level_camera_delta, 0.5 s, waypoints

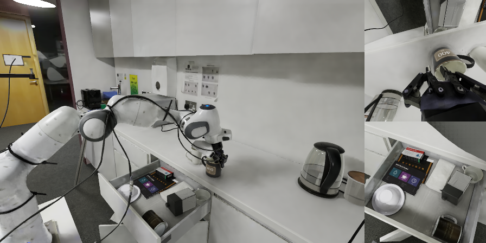R 206 498 827, 26 95 16, -54 0 84, 37. Camera 578, 1 30 95, 100 -2 0

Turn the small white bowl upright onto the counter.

R488465491500500499499
